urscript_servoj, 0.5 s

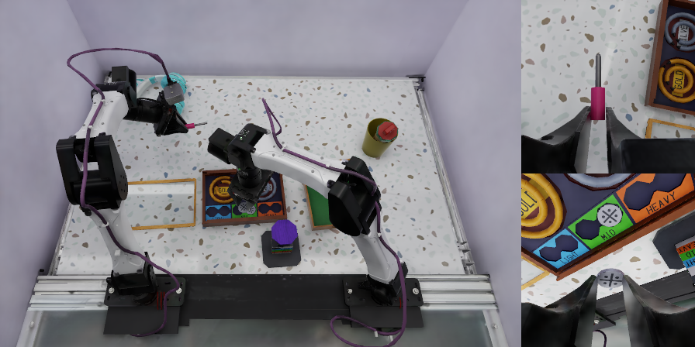R joints 56 124 111 -78 3 86, 212 52 97, 3 -5 -100, -50 -86 3, 29. L joints 7 114 93 -55 58 72, 429 227 145, 23 -83 -51, -96 -27 2, 14. Camera -170 24 964, 48 -1 -88, 0 -100 1
servoj([0.9693, 2.1681, 1.9395, -1.3576, 0.0587, 1.4954]) # right
rq_move(170) # right
servoj([0.1153, 1.9884, 1.6282, -0.9532, 1.0157, 1.2553]) # left
rq_move(215) # left

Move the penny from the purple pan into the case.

servoj([0.9624, 2.2560, 1.9358, -1.2281, 0.0406, 1.4792]) # right
rq_move(255) # right
rq_move(255) # left
